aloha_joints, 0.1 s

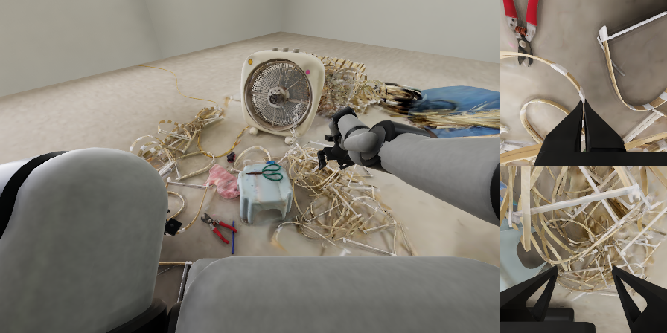R joints -49 -5 28 -29 -48 68 -38, 592 -285 187, 8 0 -100, 3 -100 0, 89. L joints -22 79 -53 -97 -24 -12 -46, 343 377 103, -4 -10 -99, -94 35 1, 1. Torso joints 11. Base. Camera 65 60 733, 70 0 -72, 0 -100 0
[-0.383, 1.385, -0.925, -1.695, -0.420, -0.209, -0.796, 0.02, -0.862, -0.090, 0.484, -0.504, -0.841, 1.189, -0.668, 0.99, 0.011, 0.000, 0.000, 0.000]

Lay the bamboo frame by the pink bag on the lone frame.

[-0.371, 1.415, -0.936, -1.697, -0.457, -0.261, -0.762, 0.00, -0.862, -0.090, 0.484, -0.504, -0.841, 1.189, -0.668, 0.99, 0.011, 0.000, 0.000, 0.001]
